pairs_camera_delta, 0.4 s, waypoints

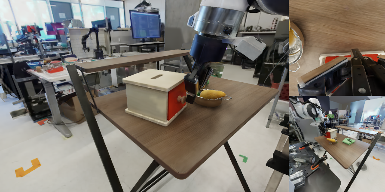R 128 8 423, -14 86 50, -61 32 -72, 0. Camera 235, -3 -92 -38

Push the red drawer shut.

position x=-12 y=+2 z=+6 rotation rx=-0.7 ry=-0.2 rz=-0.2
